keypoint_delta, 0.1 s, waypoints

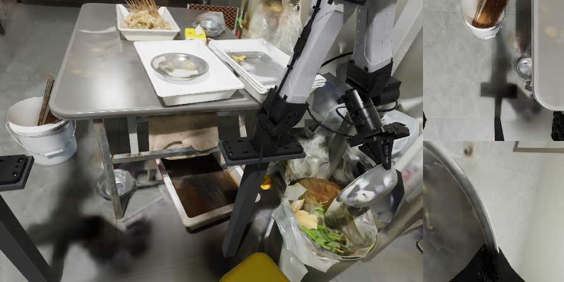R 466 387 424, 36 56 -75, 25 -83 -51, 6. L -537 114 576, -12 89 44, 97 0 25, 94. Camera 427, 8 64 76, 99 -12 0

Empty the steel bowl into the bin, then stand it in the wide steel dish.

R486443512479539536479555535 L500500500
